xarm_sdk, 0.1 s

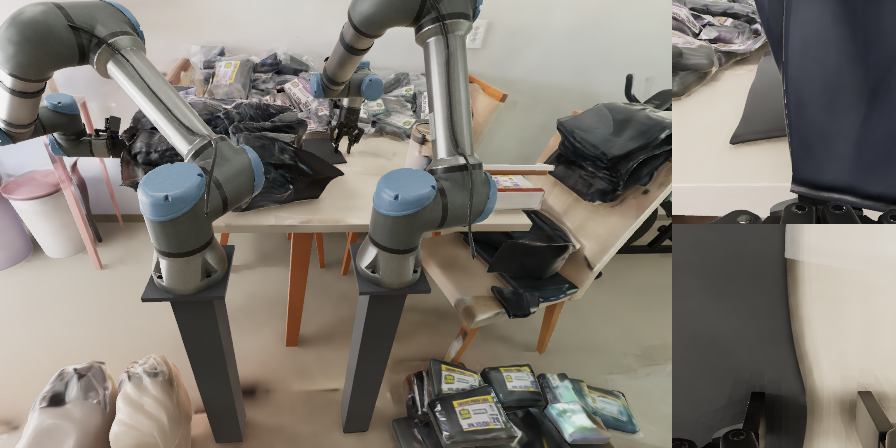R 631 -187 15, -3 10 -99, 22 -97 -11, 45. L 574 419 35, 25 -96 -13, -96 -23 -15, 1. Camera -574 0 574, 79 -12 -60, -10 -99 7
right.set_servo_cartesian([630.8, -186.7, 14.6, -173.8, 0.4, 13.0])
right.set_gripper_position(434)
left.set_servo_cartesian([574.2, 419.2, 35.2, -129.4, -78.5, -126.8])
left.set_gripper_position(6)

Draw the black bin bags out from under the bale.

right.set_servo_cartesian([630.8, -186.7, 14.6, -173.8, 0.4, 13.1])
right.set_gripper_position(386)
left.set_servo_cartesian([574.2, 419.2, 39.2, -129.4, -78.8, -126.9])
left.set_gripper_position(1)
